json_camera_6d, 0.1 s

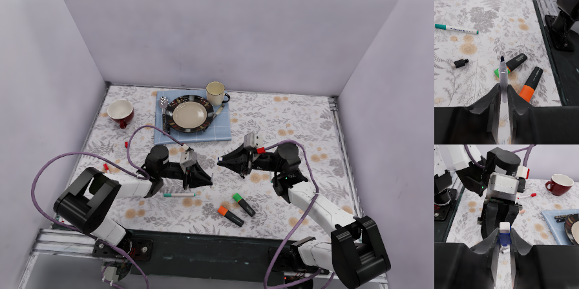R 13 49 781, -99 -12 1, 11 -89 43, 11. L -26 127 885, 99 12 4, -6 73 -68, 8. Camera 943, 1 -53 -85
{"right": {"position": [0.013, 0.049, 0.781], "rotation": [0.044, -0.430, -0.902, 0.113, -0.895, 0.432], "gripper": 0.011}, "left": {"position": [-0.026, 0.127, 0.885], "rotation": [0.115, -0.670, -0.734, -0.059, 0.733, -0.678], "gripper": 0.008}}

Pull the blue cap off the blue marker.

{"right": {"position": [0.044, 0.069, 0.807], "rotation": [-0.171, -0.569, -0.804, 0.211, -0.818, 0.535], "gripper": 0.000}, "left": {"position": [-0.053, 0.111, 0.864], "rotation": [0.034, -0.551, -0.834, -0.089, 0.829, -0.552], "gripper": 0.000}}
